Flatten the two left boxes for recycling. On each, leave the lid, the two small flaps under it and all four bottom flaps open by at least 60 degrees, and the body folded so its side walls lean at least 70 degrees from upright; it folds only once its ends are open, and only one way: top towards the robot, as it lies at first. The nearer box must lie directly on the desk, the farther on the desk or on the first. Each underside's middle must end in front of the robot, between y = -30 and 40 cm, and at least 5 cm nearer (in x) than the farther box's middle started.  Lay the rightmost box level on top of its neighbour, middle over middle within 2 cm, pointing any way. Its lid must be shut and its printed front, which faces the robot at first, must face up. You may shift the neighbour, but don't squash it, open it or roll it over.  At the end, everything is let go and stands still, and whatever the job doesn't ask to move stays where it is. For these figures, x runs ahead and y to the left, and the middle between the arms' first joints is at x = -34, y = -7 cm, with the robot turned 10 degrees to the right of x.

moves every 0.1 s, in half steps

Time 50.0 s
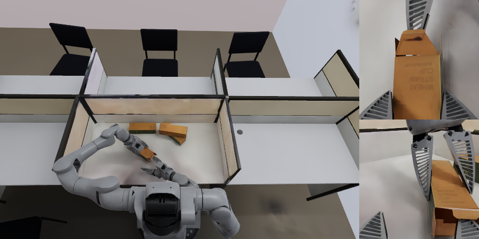C558 R449846379424540550555501583102e563793267 L444847399533595502446521418071e369731334

R478508519500502500489
R485512515499500498489
R491514509499500498493
R503516501
R512514493
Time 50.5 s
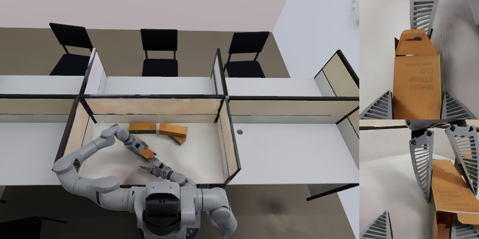C558 R446848381424540551556501583088e560794269 L444847399533595502446521418071e369731334

R518512488
R524516485
R525520484
R524524482
R519526485
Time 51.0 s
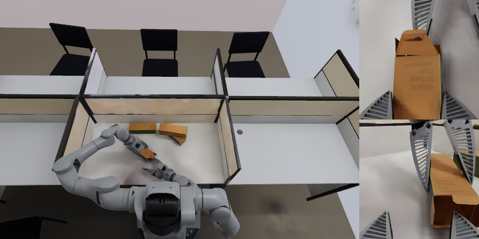C558 R451851378424540551555500583088e564792267 L444847398533595502446521418071e369731334

R516528487
R511520492
R509512495
R526484490500502500512
R545462482500502500512
